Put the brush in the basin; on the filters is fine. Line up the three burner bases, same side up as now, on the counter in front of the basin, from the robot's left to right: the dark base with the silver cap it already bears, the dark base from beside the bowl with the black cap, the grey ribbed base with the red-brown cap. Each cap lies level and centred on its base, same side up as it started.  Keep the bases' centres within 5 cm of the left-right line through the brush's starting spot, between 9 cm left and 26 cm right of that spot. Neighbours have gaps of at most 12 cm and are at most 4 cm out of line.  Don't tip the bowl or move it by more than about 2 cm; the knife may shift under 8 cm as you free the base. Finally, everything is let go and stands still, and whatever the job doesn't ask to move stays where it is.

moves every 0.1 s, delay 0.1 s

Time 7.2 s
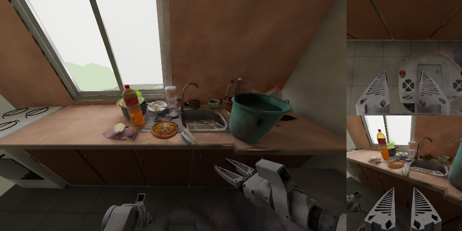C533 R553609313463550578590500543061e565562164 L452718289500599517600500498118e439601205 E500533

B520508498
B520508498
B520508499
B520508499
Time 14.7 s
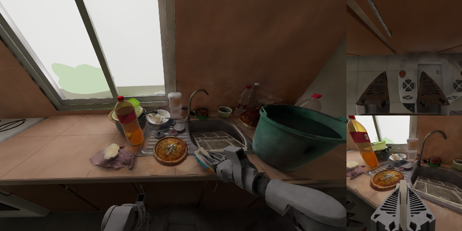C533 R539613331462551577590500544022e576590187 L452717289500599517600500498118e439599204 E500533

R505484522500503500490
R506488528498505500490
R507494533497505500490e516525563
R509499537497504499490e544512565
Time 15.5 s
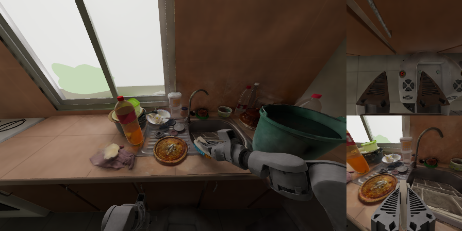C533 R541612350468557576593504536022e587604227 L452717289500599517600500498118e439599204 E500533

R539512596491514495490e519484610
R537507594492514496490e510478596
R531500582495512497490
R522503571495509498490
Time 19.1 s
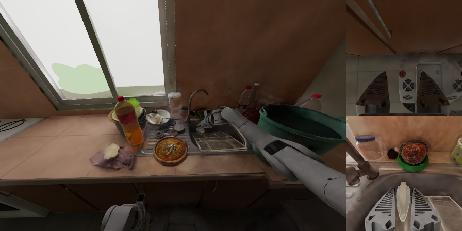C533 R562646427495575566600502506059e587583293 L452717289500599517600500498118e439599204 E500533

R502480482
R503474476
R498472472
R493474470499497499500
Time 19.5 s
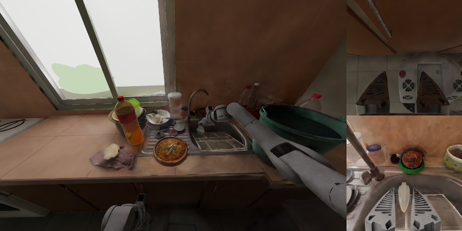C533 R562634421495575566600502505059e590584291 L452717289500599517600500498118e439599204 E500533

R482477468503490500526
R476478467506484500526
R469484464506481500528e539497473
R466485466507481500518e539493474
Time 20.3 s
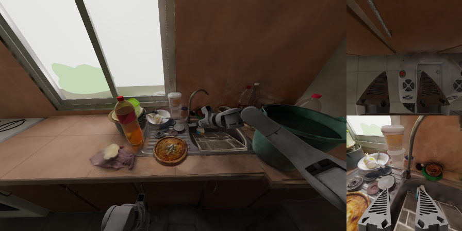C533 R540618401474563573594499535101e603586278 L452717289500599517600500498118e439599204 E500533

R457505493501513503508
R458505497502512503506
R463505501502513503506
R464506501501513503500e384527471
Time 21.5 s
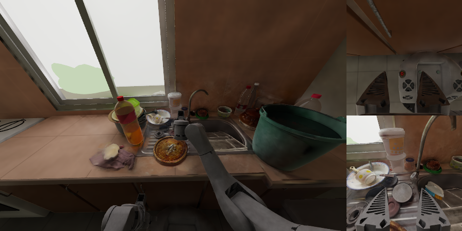C533 R511620404504557582600503493111e541599267 L452717289500599517600500498118e439599204 E500533

R501503498
R501503498
R501502498
hold
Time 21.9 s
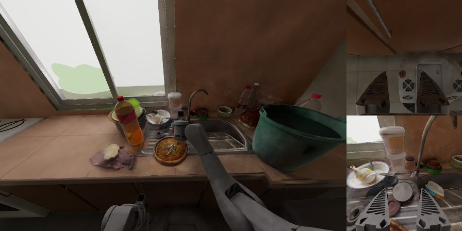C533 R511621403504557582600503493111e540599266 L452717289500599517600500498118e439599204 E500533

hold
hold
R499508497500500499477
R498515493500500499477
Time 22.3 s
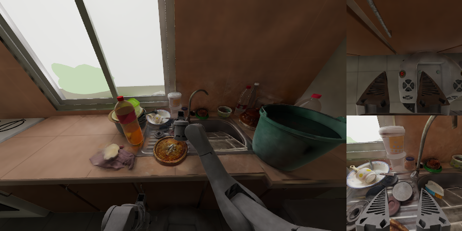C533 R511622403504557582600503493104e541600265 L452717289500599517600500498118e439599204 E500533

R497523489500500500469
R497528487500500500480e494505474
R498526491500499499492e489502477
R495522493
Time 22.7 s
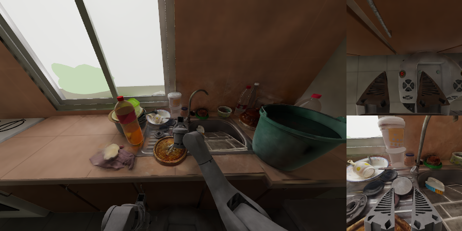C533 R510630399504557582600502494064e541602260 L452717289500599517600500498118e439599204 E500533

R499511498
R500503500
R500500507
R500500513
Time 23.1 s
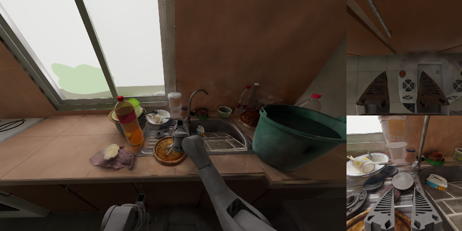C533 R510635398504558581600502494065e539602257 L452717289500599517600500498118e439599204 E500533

R501496518e491493511
R501495518e490493511
R497497515
R499497516
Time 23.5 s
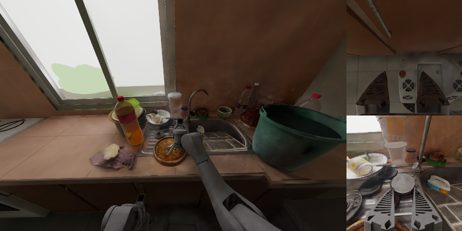C533 R510635404504558581600502494065e537600260 L452717289500599517600500498118e439599204 E500533

R500496511
R501496505
R500497503
R500497503
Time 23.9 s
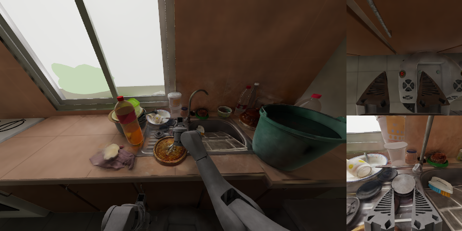C533 R510635407504558581600502494065e537599263 L452717289500599517600500498118e439599204 E500533

R500497503
R500497503
R500497502
R500498501
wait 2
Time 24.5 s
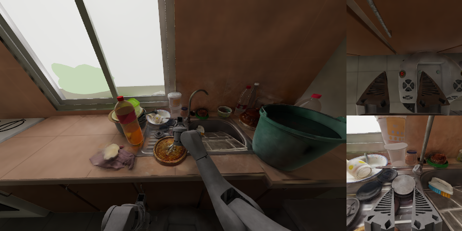C533 R510634407504558582600502494065e537599263 L452717289500599517600500498118e439599204 E500533

R500499500500500500540
R500500500500500500540
R500500500500500500528
R500500500500500500511
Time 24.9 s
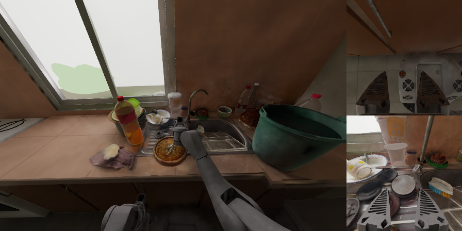C533 R510634407504558582600502494104e537599263 L452717289500599517600500498118e439599204 E500533

R500500500500500500505
hold
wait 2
R501501506
R501502512
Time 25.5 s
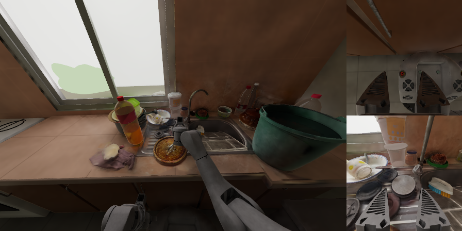C533 R510634407504558582600502494111e537599263 L452717289500599517600500498118e439599204 E500533

R501503513
R501504512
R501502507
R501500503
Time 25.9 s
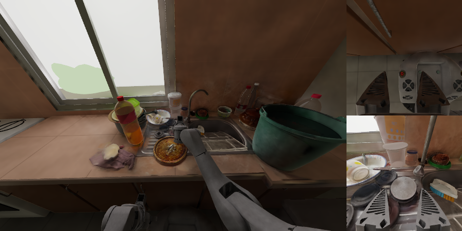C533 R510636412503558582600502494111e537598267 L452717289500599517600500498118e439599204 E500533

hold
hold
R500502500
R501503500
R500503500
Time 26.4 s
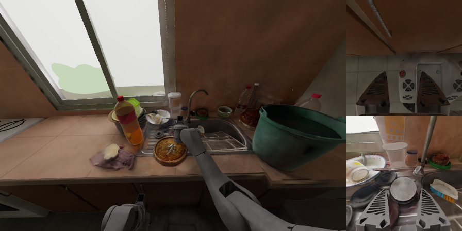C533 R510636412504557582600502494111e537598267 L452717289500599517600500498118e439599204 E500533

R500503499
R500504499
R500504499
R500504499
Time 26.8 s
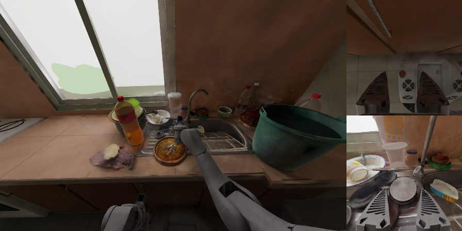C533 R511636413504557582600502494111e537598267 L452717289500599517600500498118e439599204 E500533

R500505498
R499505498
R499505498
R499505498
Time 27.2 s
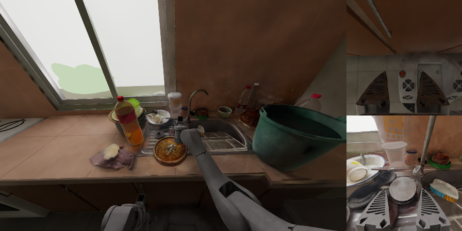C533 R511637413504557582600502494111e538598267 L452717289500599517600500498118e439599204 E500533

R499505498
R499505498
R498506497
R498505497
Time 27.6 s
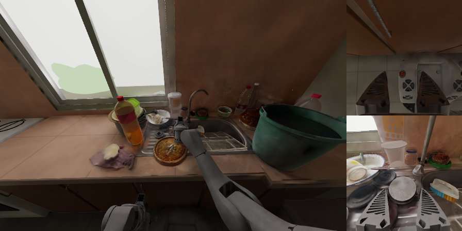C533 R511638413504557582600502494111e538598267 L452717289500599517600500498118e439599204 E500533

R498505497
R498506498
R498506498
R498504497
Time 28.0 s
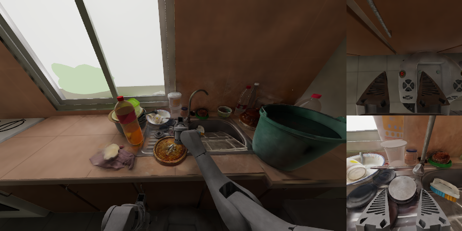C533 R511638413504557582600502494111e538598267 L452717289500599517600500498118e439599204 E500533

R498503497
R498503497
R498503497
R498504497
R500500500
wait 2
R500500502
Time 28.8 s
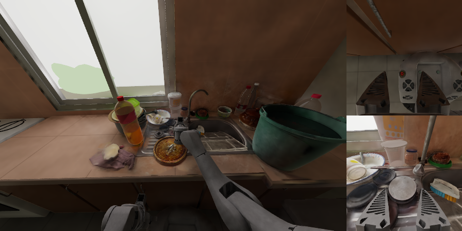C533 R511638413504557582600502494111e538598267 L452717289500599517600500498118e439599204 E500533

R500500503
R500500502
R500498500
R499496499500501501500
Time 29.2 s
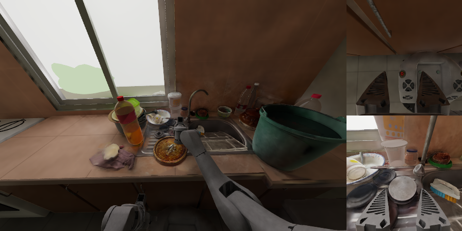C533 R511638413504557582600501494111e538598267 L452717289500599517600500498118e439599204 E500533

R499495498
R499495497
R499497498500500501495
R499499500500500501495
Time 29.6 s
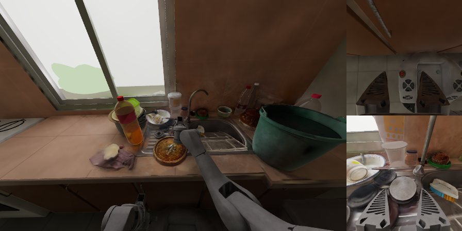C533 R511637412504557582600502494110e537598267 L452717289500599517600500498118e439599204 E500533

R500500500500500501491
R500500500500500501491
R500499501500500501491
R500499501500500501491
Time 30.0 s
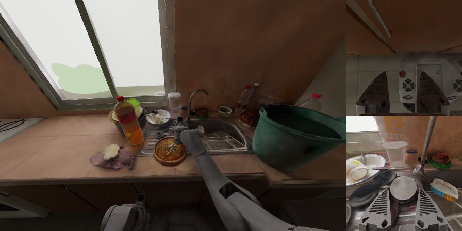C533 R510637412504557582600502494097e537598266 L452717289500599517600500498118e439599204 E500533

R501499501500500501491
R501499501500500500491
R501499501500500500495
R500499501500500500495
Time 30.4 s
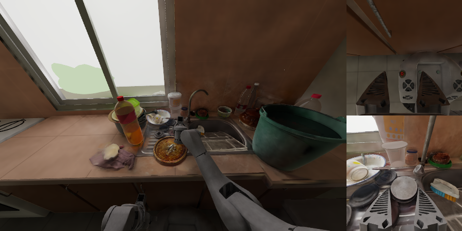C533 R510637412503557582600503494091e538598267 L452717289500599517600500498118e439599204 E500533

R500499501500500500495
R500499500500500500505
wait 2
R500495501
R500491501
R500487501
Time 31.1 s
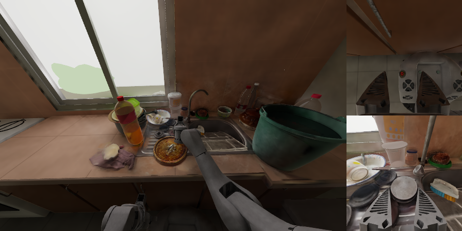C533 R511636412503558582600503494091e537598267 L452717289500599517600500498118e439599204 E500533

R500486500
R500478500
R499470499
R502471489501498500500
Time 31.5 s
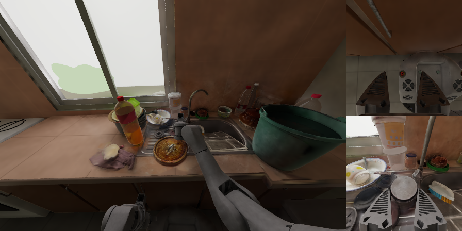C533 R511629412503558582600503494091e537597268 L452717289500599517600500498118e439599204 E500533

R506477478501496500500
R516493460499494499500
R521502446499491499500
R524506437499489499500
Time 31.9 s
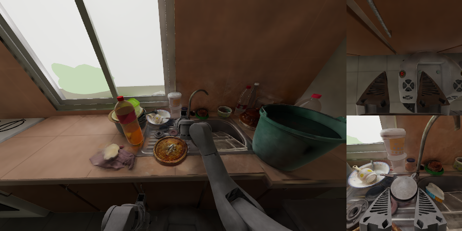C533 R514620401497557582600503501091e540600262 L452717289500599517600500498118e439599204 E500533

R526508433500489498500
R525508432500489498500
R525508431499489498500
R525507432499489498500
